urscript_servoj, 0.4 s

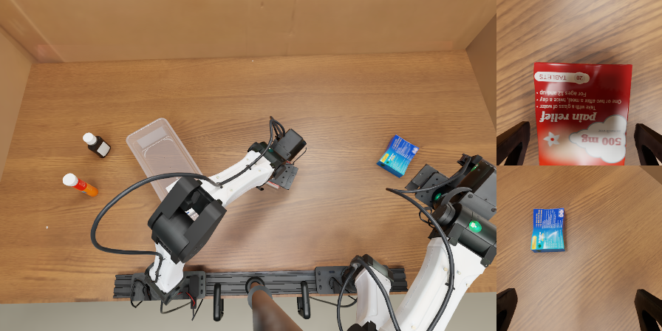R joints -38 52 57 -57 1 1, 194 -411 235, 49 -40 -77, -64 -77 0, 94. L joints -46 116 80 -39 -5 -18, 311 -53 37, 23 -12 -97, -47 -88 0, 82. Camera 23 29 900, 34 -1 -94, -3 -100 -1
servoj([-0.6655, 0.9136, 0.9926, -0.9885, 0.0153, 0.0127]) # right
rq_move(1) # right
servoj([-0.7953, 2.0283, 1.3964, -0.6864, -0.0840, -0.3060]) # left
rq_move(34) # left

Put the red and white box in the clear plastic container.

rq_move(0) # right
servoj([-0.7972, 2.0529, 1.4040, -0.6948, -0.0848, -0.3078]) # left
rq_move(53) # left
